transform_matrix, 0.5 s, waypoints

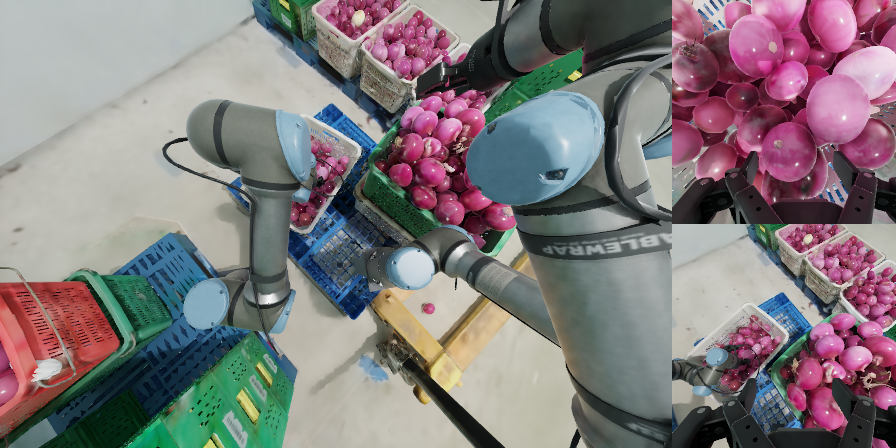R 371 -324 1056, 47 1 -88, 3 -100 0, 88. L 446 -22 398, 0 -1 -100, 25 -97 1, 88. Camera 56 -33 1381, 19 -9 -98, -15 -99 7
right matrix: 0.883 0.031 0.469 0.371 0.028 -1.000 0.014 -0.324 0.469 0.001 -0.883 1.056; gripper: 0.088
left matrix: 0.968 0.250 -0.002 0.446 0.250 -0.968 -0.008 -0.022 -0.004 0.007 -1.000 0.398; gripper: 0.088

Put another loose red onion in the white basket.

left matrix: 0.909 0.409 0.077 0.359 0.397 -0.908 0.133 -0.014 0.124 -0.090 -0.988 0.492
